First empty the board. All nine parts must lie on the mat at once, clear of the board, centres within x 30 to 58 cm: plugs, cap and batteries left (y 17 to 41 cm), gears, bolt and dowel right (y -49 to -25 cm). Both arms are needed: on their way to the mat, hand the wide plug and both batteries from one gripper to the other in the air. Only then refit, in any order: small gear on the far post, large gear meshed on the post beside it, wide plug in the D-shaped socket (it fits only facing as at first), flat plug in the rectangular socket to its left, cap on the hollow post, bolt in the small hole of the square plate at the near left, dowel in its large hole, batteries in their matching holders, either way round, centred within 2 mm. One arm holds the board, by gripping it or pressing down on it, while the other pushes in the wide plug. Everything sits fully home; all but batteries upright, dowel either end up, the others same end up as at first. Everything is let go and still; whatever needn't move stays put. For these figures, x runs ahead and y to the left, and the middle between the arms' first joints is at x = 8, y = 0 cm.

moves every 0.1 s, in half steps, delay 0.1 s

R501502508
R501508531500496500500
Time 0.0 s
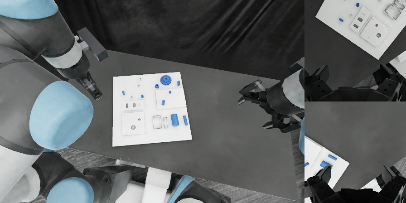C567 R568611285501600502560501420085 L444612310498600501563502422085

R498518567500492500500
R493534609499486502500
R479554655499482502500
R461580694499476502500
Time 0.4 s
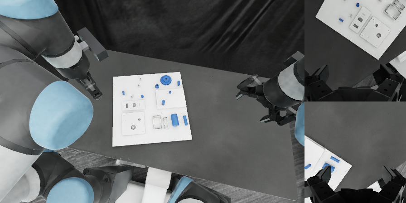C567 R568613292501600502563501422085 L444612310498600501563502422085

R433610725497474500500
R440594682497478500500
R411620692497476500500
R382648697497474500500
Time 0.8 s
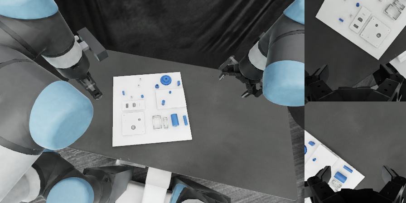C567 R563623316500600502570501429085 L444612310498600501563502422085

R398626657500480500500
R368656663500478500500
R343680656498476499500
R369648620497482500500
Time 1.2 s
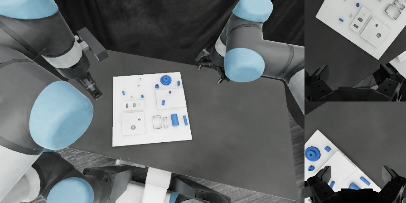C567 R550639337500600501576501435085 L444612310498600501563502422085

R348668614497480500500
R338678598497480500500
R369642572497484500500
R367646561498484499500
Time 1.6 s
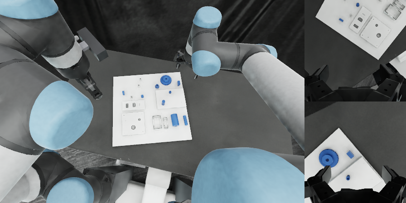C567 R533659352500600500581500442085 L444612310498600501563502422085

R380632545498486499500
R400610533500488500500
R428578520500492500500
R456550511
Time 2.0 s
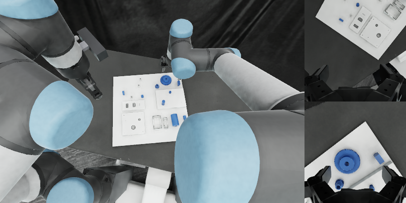C567 R518674359500600500585500447085 L444612310498600501563502422085

R476528504
R487516500
R493510499
R496506499
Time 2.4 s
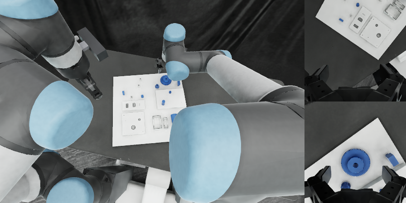C567 R514678360500600500586500448085 L444612310498600501563502422085

R497504498
hold
hold
hold
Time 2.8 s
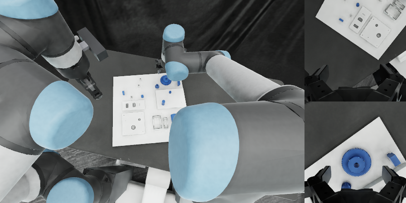C567 R514679360500600500586500448085 L444612310498600501563502422085

hold
R501502498500500500462
R501504498500500500462
R500506500500500500462
R501508498
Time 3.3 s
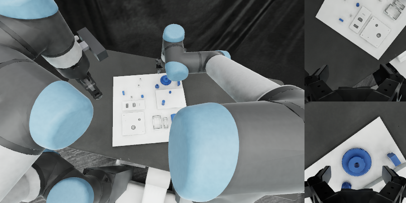C567 R514679360500600500586500448080 L444612310498600501563502422085

R501510498500500500472
R501510498498500499486
R501510498
R501510498
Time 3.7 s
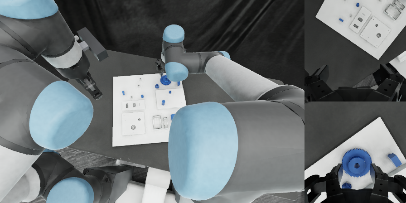C567 R514680360500600500586500448047 L444612310498600501563502422085

R501510498
R500510500
R502510501
R502510501
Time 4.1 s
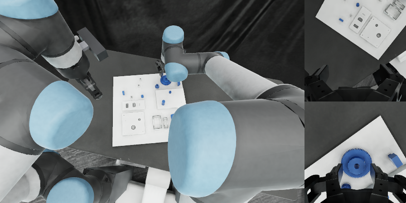C567 R514681360500600500586500448047 L444612310498600501563502422085

R502510501
R502508501
R500508500
R501508498
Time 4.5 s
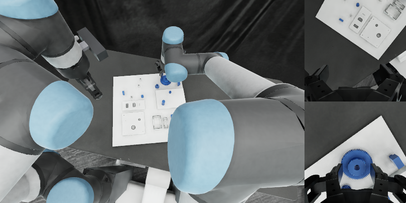C567 R514682360500600500586500448047 L444612310498600501563502422085

R501510498
R501510498
R501512498
R501510498
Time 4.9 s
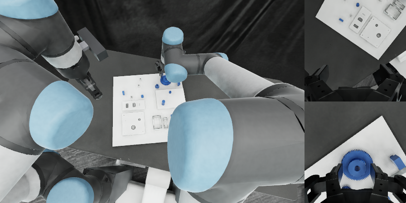C567 R514683360500600500586500448047 L444612310498600501563502422085

R501510498
R501506498
R501506498
R502504497
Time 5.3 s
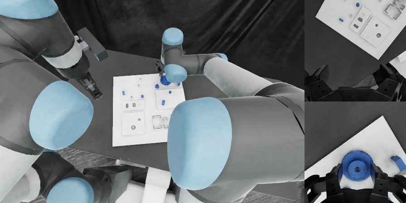C567 R514684360500600500586500448047 L444612310498600501563502422085

R502504497
R502502497
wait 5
R499498502502500501460
R499498502502500501460
R499498502502500501460
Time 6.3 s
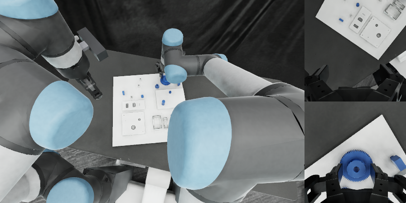C567 R514684360501600500586499448047 L444612310498600501563502422085

hold
R502496501500500500463
R502496501500500500469
R502486501500500500469
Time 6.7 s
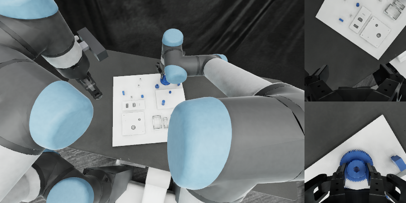C567 R514684360500600500586500448031 L444612310498600501563502422085

R502476501500500500469
R502456501
R502438501
R507430498
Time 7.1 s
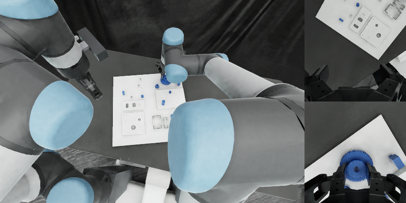C567 R514682359500600500586500448031 L444612310498600501563502422085

R515428494
R523436490
R530444485
R524460489
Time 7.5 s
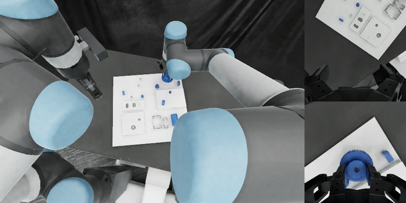C567 R516674358500600500586500448031 L444612310498600501563502422085

R517474491
R509486495
R505492497
R504496498
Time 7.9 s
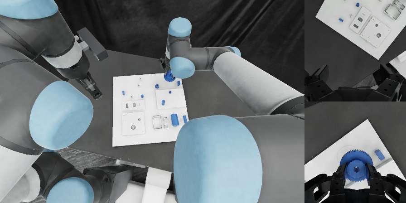C567 R518671357500600500586500448031 L444612310498600501563502422085

hold
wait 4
R521504496
R576512484
R658522459
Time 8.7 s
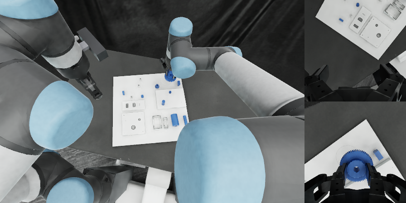C567 R519670357500600500586500448031 L444612310498600501563502422085

R739534424
R710528432
R748536393
R682528415
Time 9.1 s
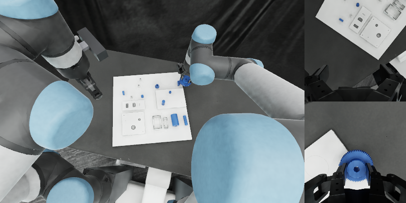C567 R542674351500600500586500448031 L444612310498600501563502422085

R711534376
R722540342
R678532366
R673534346
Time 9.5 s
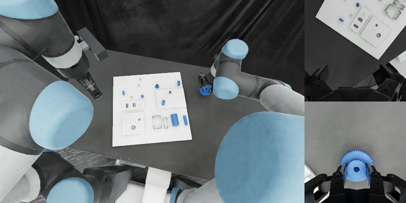C567 R567678337500600500586500448031 L444612310498600501563502422085

R647532351
R615528372
R579520407
R546512442
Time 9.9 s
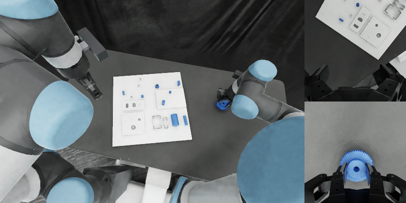C567 R584681321500600500586500448031 L444612310498600501563502422085

R524506470
R511502486
R504500495
hold
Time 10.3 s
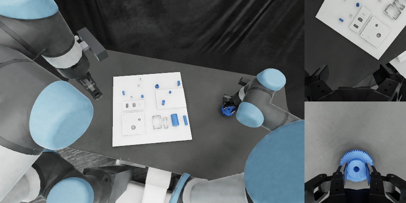C567 R590683313500600500586500448031 L444612310498600501563502422085

R496500505
R495500506
R495500506
R496500505
R498500506
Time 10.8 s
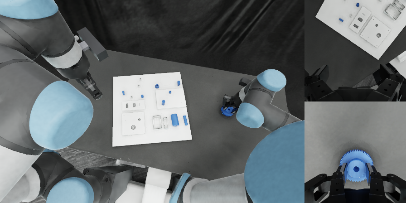C567 R590683313500600500586500448031 L444612310498600501563502422085

hold
hold
hold
hold
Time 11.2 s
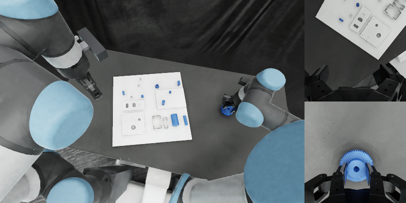C567 R590683314500600500586500448031 L444612310498600501563502422085

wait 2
R501502498
R501504498
R501506498
R501508498
R501508498
R500508497
R500510497
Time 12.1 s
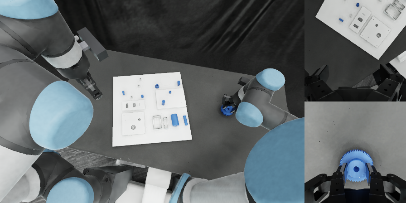C567 R590683314500600500586500449031 L444612310498600501563502422085

R500510497
R500510497
R498510496
R499510494
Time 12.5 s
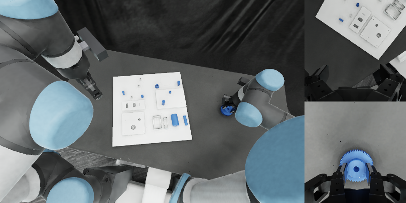C567 R590684314500600500586500449031 L444612310498600501563502422085

R499510494
R499508494
R498508496
R500506497
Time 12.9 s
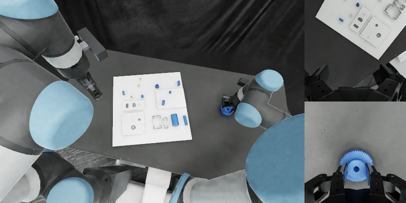C567 R590685314500600500586500449031 L444612310498600501563502422085

R500506497
R500504497
R498504496
R498502496
R500502497
hold
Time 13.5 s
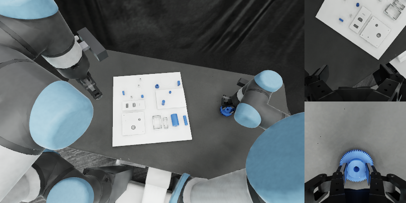C567 R590686314500600500586500449031 L444612310498600501563502422085

hold
hold
R501500498500500500514
R500500500500500500513
R500500500500500500513
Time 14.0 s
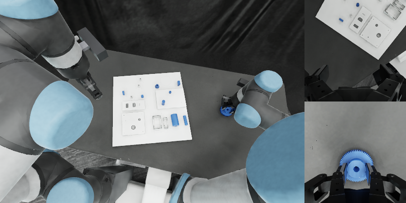C567 R590686314500600500586500448031 L444612310498600501563502422085

R500498500500500500513
R500498500500500500513
hold
R500488500
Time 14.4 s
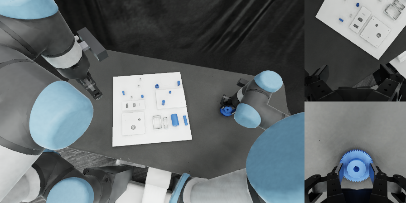C567 R590686314500600500586500448044 L444612310498600501563502422085

R500480500
R500460500
R500444503
R493436505
R487434510
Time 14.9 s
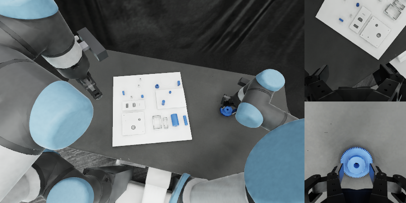C567 R590682313500600500586500448044 L444612310498600501563502422085

R476440514
R469448519
R474460517
R482472513
